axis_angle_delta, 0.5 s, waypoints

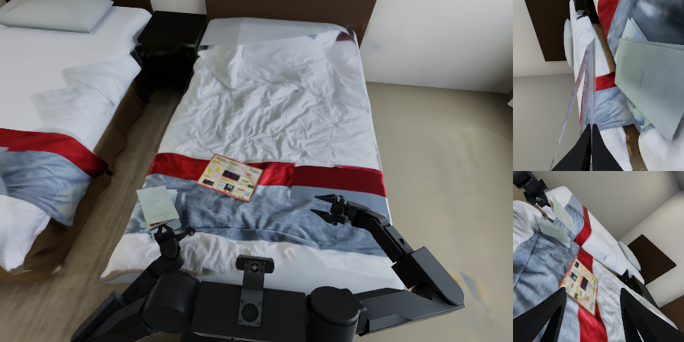R 394 -200 260, 20 98 1, 67 -14 73, 49. L 307 386 122, 80 55 -24, -20 -14 -97, 1. Camera -101 -2 1152, 57 3 -82, 9 -100 3

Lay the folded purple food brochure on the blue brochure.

right position: 0.0 0.0 0.0; rotation: 0.81 -0.23 0.53 0.2; gripper: 5.0
left position: 1.2 0.7 -2.4; rotation: -0.50 0.86 -0.08 2.3; gripper: 0.0
